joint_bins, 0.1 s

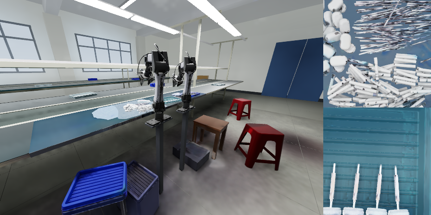R joints -43 79 69 -53 -17 -29, 277 -367 190, 51 -8 -85, -17 -99 -1, 64. L joints -27 79 81 -62 -11 -17, 311 61 246, 52 -6 -85, -12 -99 -1, 74. Camera -543 710 371, 66 -68 -32, -71 -70 0

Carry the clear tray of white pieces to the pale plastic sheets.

123 133 125 136 125 126 160 122 133 128 134 125 124 194
